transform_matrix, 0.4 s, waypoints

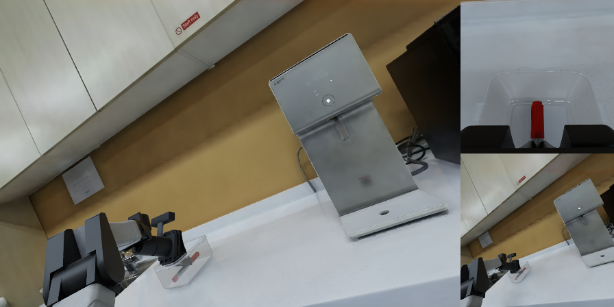R 558 257 29, 81 -8 -58, -10 -100 0, 13. Camera -49 -292 267, 93 36 4, 34 -83 -45
matrix: 0.579 -0.097 0.809 0.558 -0.060 -0.995 -0.076 0.257 0.813 -0.004 -0.582 0.029; gripper: 0.013

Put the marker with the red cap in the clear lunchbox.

matrix: 0.582 -0.098 0.808 0.558 -0.065 -0.995 -0.074 0.258 0.811 -0.009 -0.585 0.028; gripper: 0.031
